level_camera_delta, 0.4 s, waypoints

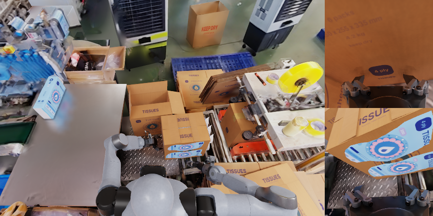R 186 1336 448, -44 74 51, 88 46 9, 90. L -19 1537 681, 63 72 30, 11 30 -95, 90. Camera 1619, -1 82 57, 100 1 0

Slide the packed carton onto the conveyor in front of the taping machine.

R500500500500500500499 L528494498501501496499
